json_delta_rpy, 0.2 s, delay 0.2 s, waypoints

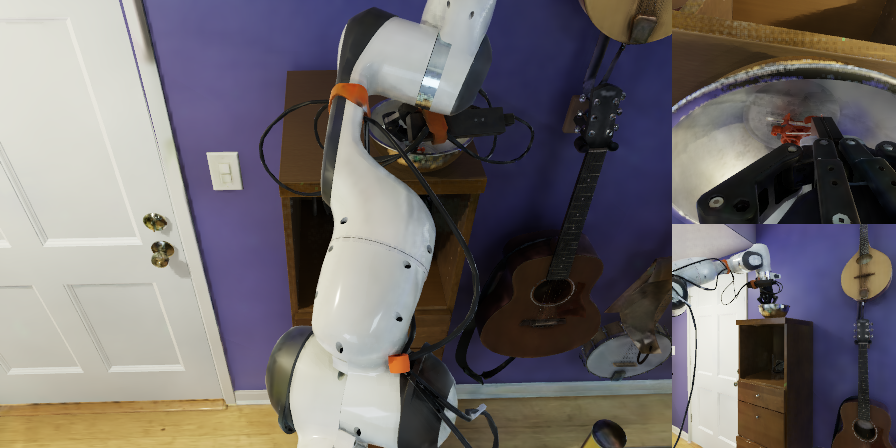R 602 -110 647, 34 10 -94, -23 97 2, 2. Camera -207 2 1199, 74 2 -68, 3 -100 0

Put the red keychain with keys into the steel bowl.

{"arm": {"position": {"x": -0.1, "y": -8.4, "z": 0.2}, "rotation": {"roll": -0.7, "pitch": 0.4, "yaw": -0.4}, "grip": 0.00}}
